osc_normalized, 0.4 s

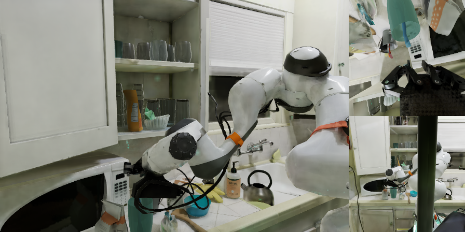R 606 -103 239, 74 -49 -47, 64 73 23, 45. Camera 167 555 523, 39 -91 -10, -92 -40 -1

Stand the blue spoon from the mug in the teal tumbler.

[-0.004, 0.000, 0.013, 0.005, 0.000, 0.005, -0.02]
